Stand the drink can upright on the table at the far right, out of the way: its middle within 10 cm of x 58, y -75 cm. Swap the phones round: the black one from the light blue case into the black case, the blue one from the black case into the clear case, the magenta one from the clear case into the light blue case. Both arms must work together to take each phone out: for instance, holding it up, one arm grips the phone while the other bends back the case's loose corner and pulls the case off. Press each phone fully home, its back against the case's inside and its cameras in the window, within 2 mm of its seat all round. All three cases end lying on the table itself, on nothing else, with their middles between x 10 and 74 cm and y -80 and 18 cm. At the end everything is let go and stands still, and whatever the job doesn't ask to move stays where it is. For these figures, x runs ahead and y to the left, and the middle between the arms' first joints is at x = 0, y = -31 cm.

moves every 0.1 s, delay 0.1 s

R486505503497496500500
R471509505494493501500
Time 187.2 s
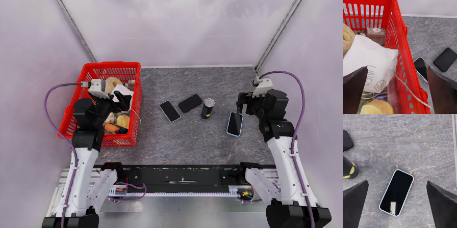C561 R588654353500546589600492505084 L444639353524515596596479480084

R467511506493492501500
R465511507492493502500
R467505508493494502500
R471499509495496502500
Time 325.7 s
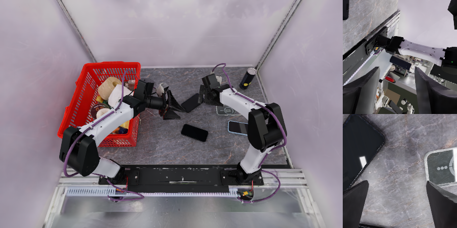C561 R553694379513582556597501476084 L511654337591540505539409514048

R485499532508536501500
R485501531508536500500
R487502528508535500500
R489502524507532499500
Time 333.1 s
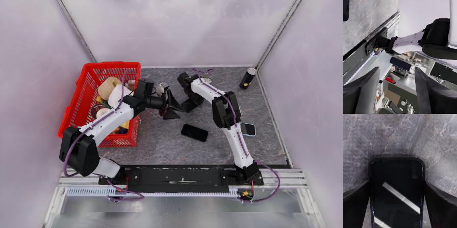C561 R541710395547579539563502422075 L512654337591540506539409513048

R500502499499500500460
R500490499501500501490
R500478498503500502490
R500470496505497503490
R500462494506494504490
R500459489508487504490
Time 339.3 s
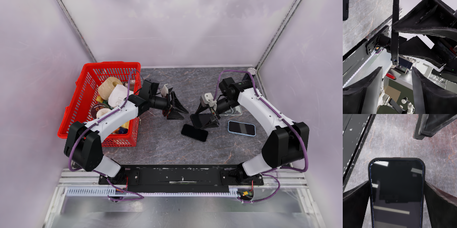C561 R529664332414544475472499596075 L515657337591542502541410514039

R500502499
R501503500
R501504500
R501504500
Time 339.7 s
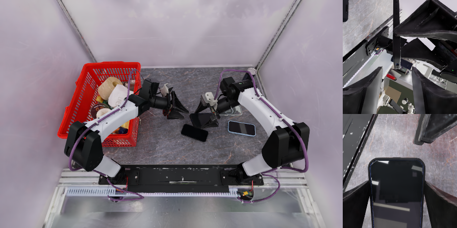C561 R528663332413542475472499596075 L516656337591541503541410513039

R501504500
R501504500
R500504500
R500503501
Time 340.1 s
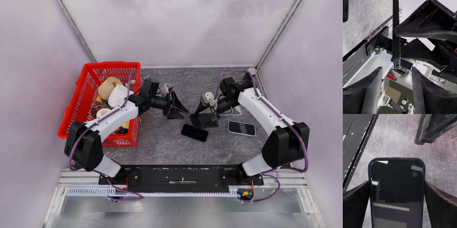C561 R528663331413542475472500596075 L516656337591541503541410513039

R500502501
R501502501
hold
hold
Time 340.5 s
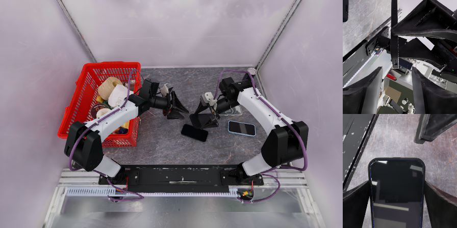C561 R528663332413542474472501596075 L516656337591541503541410513039

hold
L503503499499502501500
L506506498499503501500
L509509497499504502500
L510511494498505502500
L513510495499505502500
L516510495499506502500
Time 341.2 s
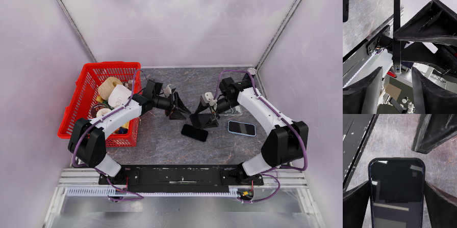C561 R528663332413542474472500596075 L519659337590543499542411514039

L512507496499505501500
L511507496499504501500
L509507497499504501500
L511505497500504501500
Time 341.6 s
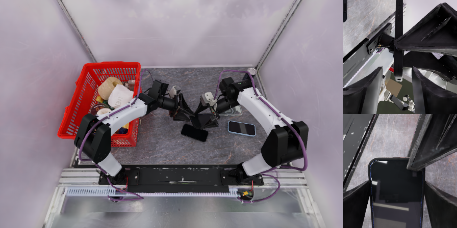C561 R528663332413542474472500596075 L523662337590544495544411514039

L509504497500504501500
L506504496500503501489
L505504497500503501489
L506505497499503501493
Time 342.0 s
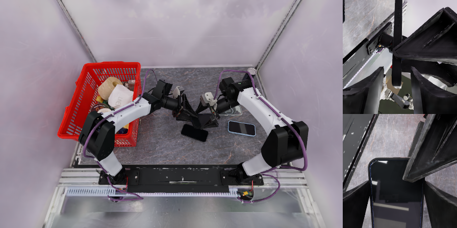C561 R528663332413542474472500596075 L526663336589544492545412513032

L507506496499503501500
L507506496499503501500
L504504496
L502501498
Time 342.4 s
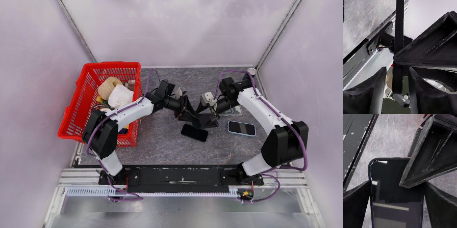C561 R528663332413542474472500596075 L529664336589545490546412513029

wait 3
L499501498
L499501498
L499501498
L499501498
hold
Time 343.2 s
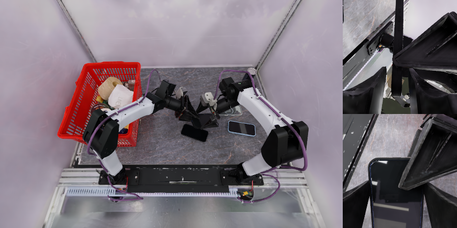C561 R528664332413543474472500596075 L529664336589545490546412512029

hold
hold
hold
L500500499499500500472
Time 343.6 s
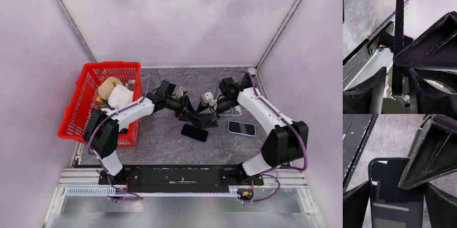C561 R528664332413543474472500596075 L529664336589545489546412512029

L500500499499500500472
L500500499499500500483
L499501499500500500491
L499501499500500500491
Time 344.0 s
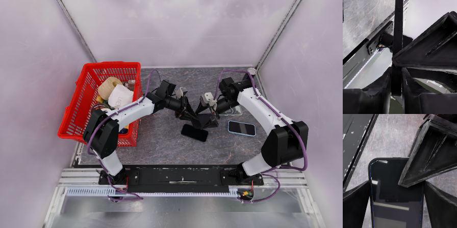C561 R528664332413543474472500596075 L529664336589545489546412512010

L500501499500500500491
R498503499502503501506
R496507499504505501500
R496508499504506501500
R496508501507509502500
